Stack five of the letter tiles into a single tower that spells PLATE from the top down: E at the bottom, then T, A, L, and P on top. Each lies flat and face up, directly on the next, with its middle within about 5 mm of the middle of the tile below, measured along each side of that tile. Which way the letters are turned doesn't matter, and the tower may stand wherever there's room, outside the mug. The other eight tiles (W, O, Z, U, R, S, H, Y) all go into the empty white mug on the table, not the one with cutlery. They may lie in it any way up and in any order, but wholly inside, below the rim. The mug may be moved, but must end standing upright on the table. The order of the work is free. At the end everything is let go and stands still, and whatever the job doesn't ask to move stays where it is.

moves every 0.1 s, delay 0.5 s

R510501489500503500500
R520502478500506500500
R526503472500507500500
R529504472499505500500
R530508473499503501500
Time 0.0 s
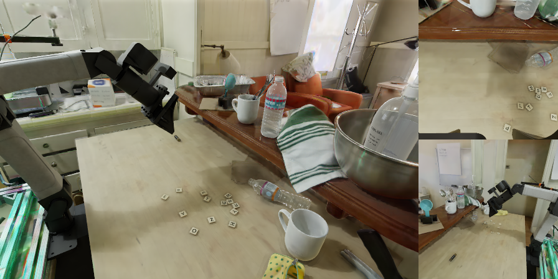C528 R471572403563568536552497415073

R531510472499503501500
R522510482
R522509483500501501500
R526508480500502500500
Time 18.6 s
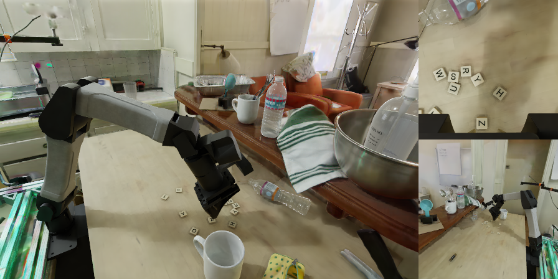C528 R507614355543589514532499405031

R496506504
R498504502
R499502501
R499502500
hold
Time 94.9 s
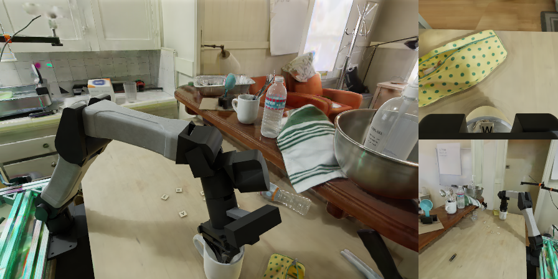C528 R512608318526587457416499446015

R501498500500500500514
R501498499500500500508
R501498499
hold
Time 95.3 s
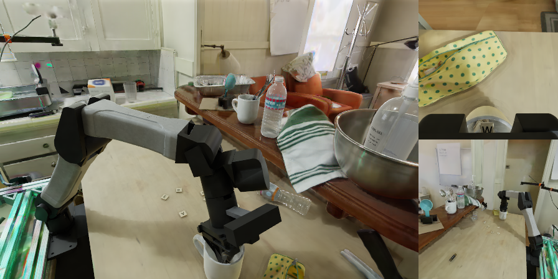C528 R512608318526587457416499446015

hold
hold
hold
R501488500499500497500
R500476500498501494500
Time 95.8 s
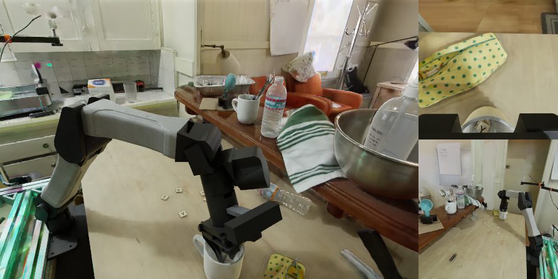C528 R512607318527586457416500446022

R505464501498500493500
R511454501497499492500
R511451504496499493500
R507458508496499496500
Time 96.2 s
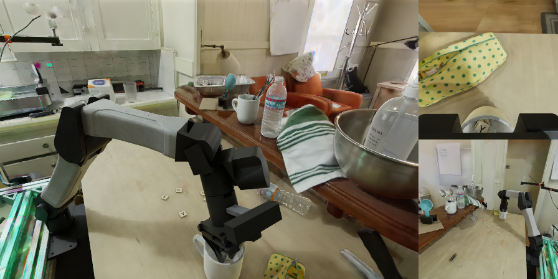C528 R512607318527586457416500446022

R504481522497498502500
R507500535498497505500
R508518530499498507500
R509531530499499507515
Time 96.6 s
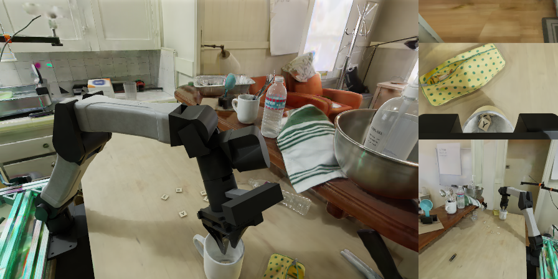C528 R514591317534583455416506446022

R508536529498501507515
R505539535498501508506
R504528530498501506500
R506526529497501503500
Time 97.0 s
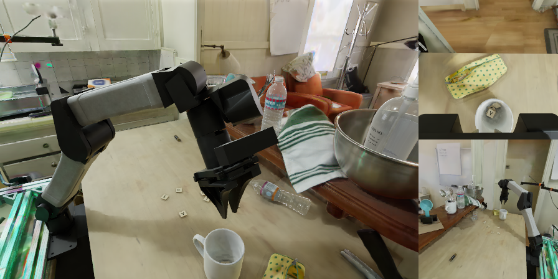C528 R513580326538581455418506442022

R507530528496502503500
R507535533496502504500
R505525526497502503500
R508527526497502501500
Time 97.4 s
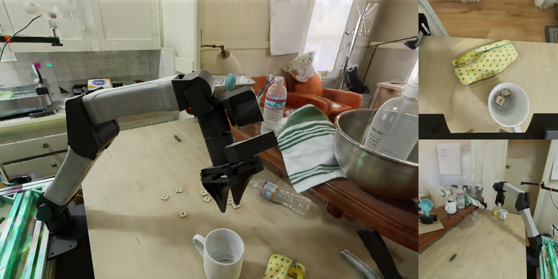C528 R514586337535582455420501440036

R510533527496503501500
R509534525496503502500
R509536532497503502500
R511541534497503502500
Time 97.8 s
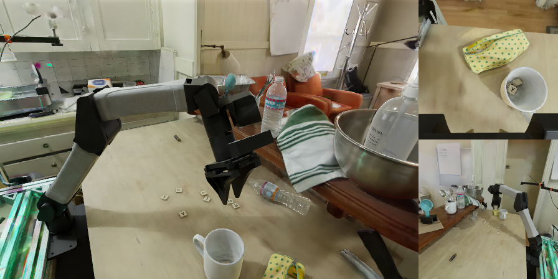C528 R517590348536581453420501440036

R510541527498503503500
R509544526498503504500
R508544523499503504500
R508541521499503504500
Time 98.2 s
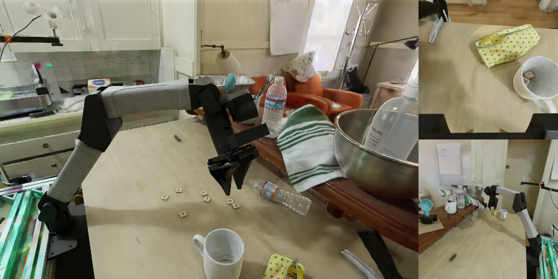C528 R519592355539578452420503440036

R507536518499503503500
R506533514499502503500
R504531510499502503500
R504531508499501503500
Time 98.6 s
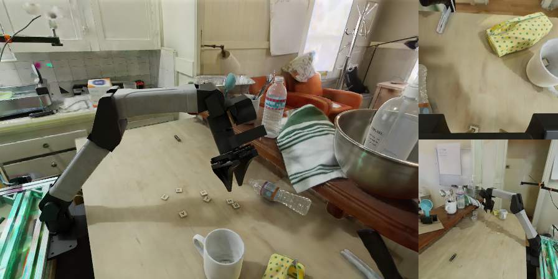C528 R521599364538578451419502441036

R504532508498501503500
R501535508498501505500
R498538508498500506500
R498540507498500507500
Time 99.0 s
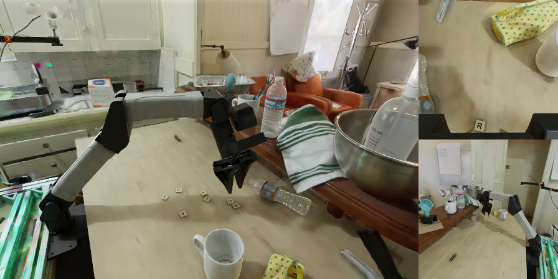C528 R522604368537579451418503442036

R497539506498500507500
R497535506498500506500
R497533505498500506500
R496530505498500507500
